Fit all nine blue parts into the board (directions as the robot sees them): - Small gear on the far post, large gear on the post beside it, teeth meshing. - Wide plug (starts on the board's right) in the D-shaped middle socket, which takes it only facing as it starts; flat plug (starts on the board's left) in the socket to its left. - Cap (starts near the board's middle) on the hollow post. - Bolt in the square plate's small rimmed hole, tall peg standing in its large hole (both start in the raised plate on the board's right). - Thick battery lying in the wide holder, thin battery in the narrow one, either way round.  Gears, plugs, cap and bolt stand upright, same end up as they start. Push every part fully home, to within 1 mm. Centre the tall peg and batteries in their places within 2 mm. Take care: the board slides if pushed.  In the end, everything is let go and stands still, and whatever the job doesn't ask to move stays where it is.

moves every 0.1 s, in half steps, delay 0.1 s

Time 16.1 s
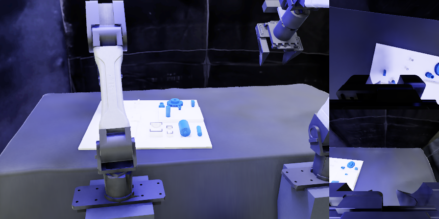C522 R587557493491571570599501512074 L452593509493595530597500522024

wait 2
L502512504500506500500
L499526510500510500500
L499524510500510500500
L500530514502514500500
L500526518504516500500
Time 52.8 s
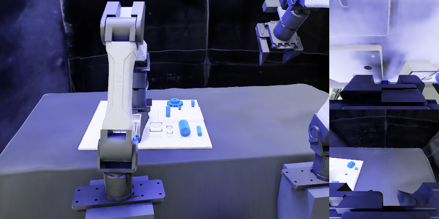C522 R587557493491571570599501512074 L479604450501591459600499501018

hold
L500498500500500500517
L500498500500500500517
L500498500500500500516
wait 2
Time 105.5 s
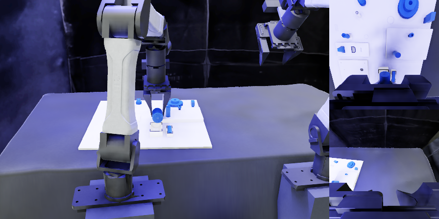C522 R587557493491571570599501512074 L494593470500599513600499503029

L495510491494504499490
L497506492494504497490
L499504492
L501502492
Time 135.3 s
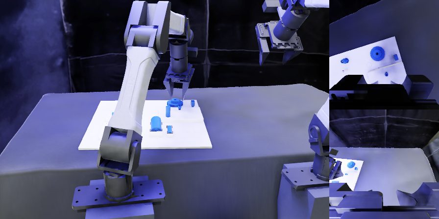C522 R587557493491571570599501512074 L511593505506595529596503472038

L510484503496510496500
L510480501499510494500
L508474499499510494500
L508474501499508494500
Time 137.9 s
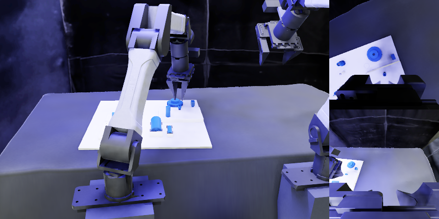C522 R587557493491571570599501512074 L513593505509596526594500466027

L505540511
L503546508
L503546506
L504550504
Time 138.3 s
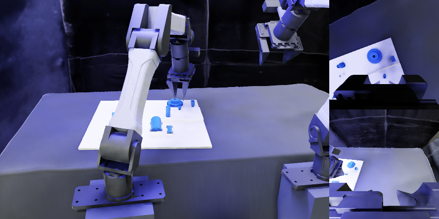C522 R587557493491571570599501512074 L513593506510595528594500466027

L504552504
L504558504494498501500
L502562502494498501500
L502562500492498503500
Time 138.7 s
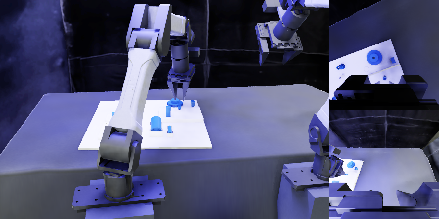C522 R587557493491571570599501512074 L514594508511595530594500466027

L500562498492498503500
L500560498492498503500
L498560498492498503500
L498560496490498503500
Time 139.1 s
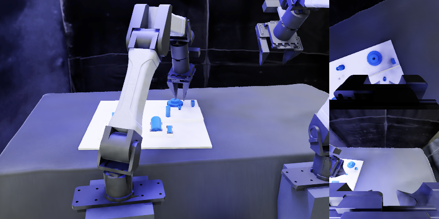C522 R587557493491571570599501512074 L514594508511595531594500466027

L499560494490498503500
L499554494490498503500
L499538494492498503500
L500516500
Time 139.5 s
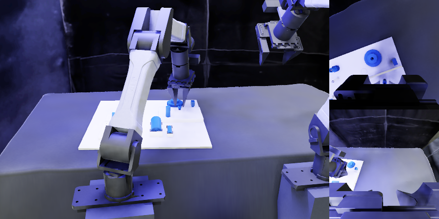C522 R587557493491571570599501512074 L514601507509596527594500466027

hold
L500492504
L502492504
L502492504
L502492504
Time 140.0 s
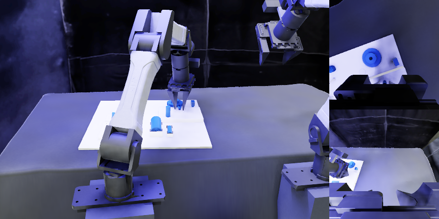C522 R587557493491571570599501512074 L514602507509596525594500467027

L500492504
L502492504
L502492504
L502492504
L502492504
L502492504502500498473
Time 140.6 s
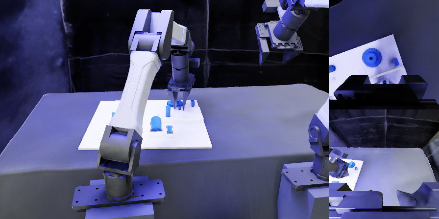C522 R587557493491571570599501512074 L514602507509596526595500467027

L500494502502502500473
L500496500502500500486
L500496500500502500491
L500498500500500500491
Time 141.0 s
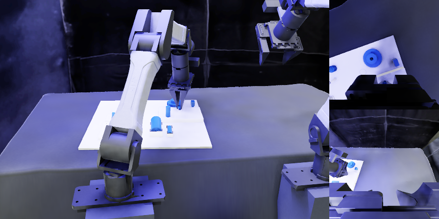C522 R587557493491571570599501512074 L514602507509596526595500468010

L500496500500500500491
L502482502504502498491
L502468504506502497491
L501448506513502495491
L503424508517502494491
L505406509521502492491
L505396509525502491491
L503406508523502493491
L502422504519500494491
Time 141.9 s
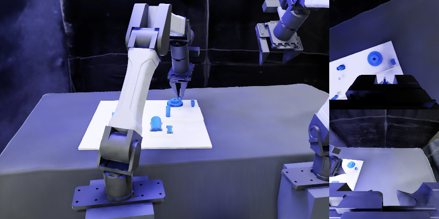C522 R587557493491571570599501512074 L514594508511594532595500468010

L480458484510496503491
L456480463503490510491
L436494445500484518491
L421500437500478522491
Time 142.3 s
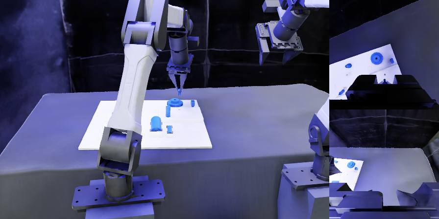C522 R587557493491571570599501512074 L513585506511592538595501468010

L412500442501474524491
L430496462504478521491
L430496464504478521491
L428498458504478523491
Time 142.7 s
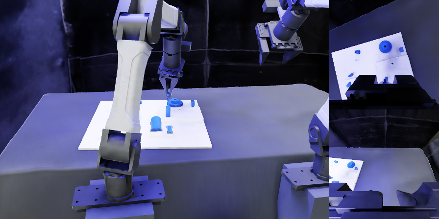C522 R587557493491571570599501512074 L503586498499593537597510477010

L416504440501476524491
L429500454502480520491
L428498456502480520491
L427500454502478522491
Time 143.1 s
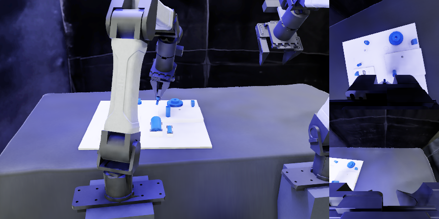C522 R587557493491571570599501512074 L493587490488593535597519485010

L416504438499476526491
L429502450500480522491
L429504450502480522491
L429506448502480522491
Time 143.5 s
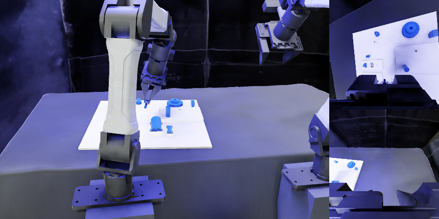C522 R587557493491571570599501512074 L484587484476591533596528493010

L428510442500480522491
L439506455500482518491
L457516473502486514491
L470526485503490510491
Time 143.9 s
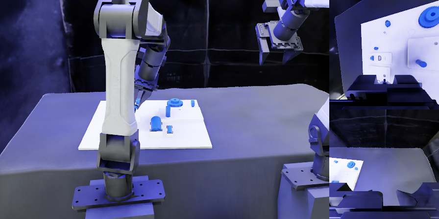C522 R587557493491571570599501512074 L476589477466589530594535500010

L479532486503494508491
L481528488503494506491
L483524492503496506491
L485522494504496504491
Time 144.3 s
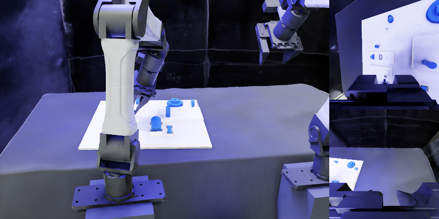C522 R587557493491571570599501512074 L474593475464589529593537502010

L487522494502496504491
L487526490499496506491
L487528489499496506491
L485528486497496506491
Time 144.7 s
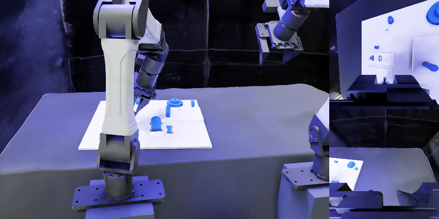C522 R587557493491571570599501512074 L474594476464588532593537503010

L486524484495496506491
L487520487495496506491
L487518487495496506491
L488518485495498506491
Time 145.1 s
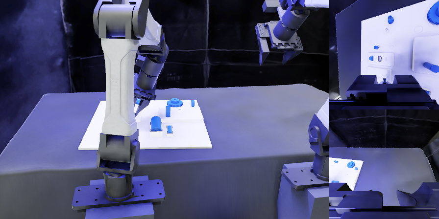C522 R587557493491571570599501512074 L474595476464588532593537503010

L486518484495498506491
L487516487495498506491
L491510491
L494504497
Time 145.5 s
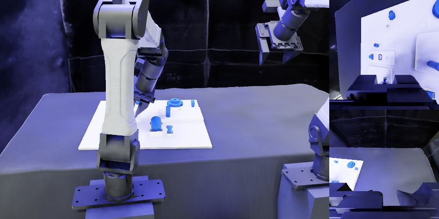C522 R587557493491571570599501512074 L473597475462587531592538504010

L498504498
L500504498
hold
hold
hold
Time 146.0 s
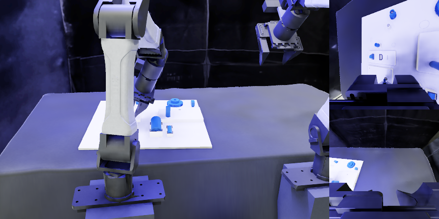C522 R587557493491571570599501512074 L473597475461587530592539504010

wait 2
L500504498498500500491
L498508498
L498512498496500500491
L498512498494500499491
L498512498
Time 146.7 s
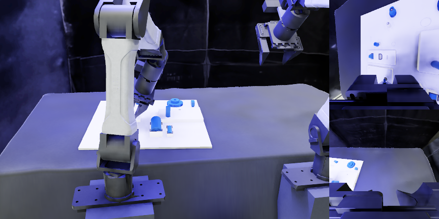C522 R587557493491571570599501512074 L472599474461587529592540503010

L500510498496500500491
L502506498
L502506498
L502504496
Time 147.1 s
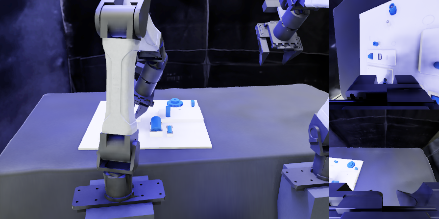C522 R587557493491571570599501512074 L472600474461588528592540503010

L502504496
L502504496
L502504496
L502504496
L502504496
L502504496
L502504496
L502504496
L502504496
L502504496
L506506497
L512508497496500496491
L516510498497500494491
L520512498497500492491
L520512498497500492491
L518510498497500492491
L514510498498500480491
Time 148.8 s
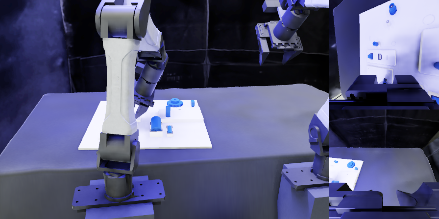C522 R587557493491571570599501512074 L472600474460588527591541503010

L512512497497500470491
L513512495499502458491
L511512495498504449491
L511512493498506447491
L509512493500508450491
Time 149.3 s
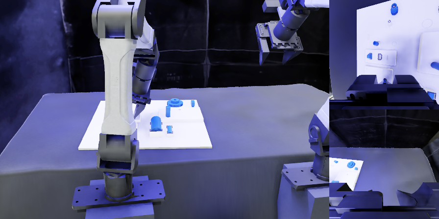C522 R587557493491571570599501512074 L472600474473593526596527506010

L509512493499508454491
L507514491501510454491
L505518492501510470491
L501522494502510484491
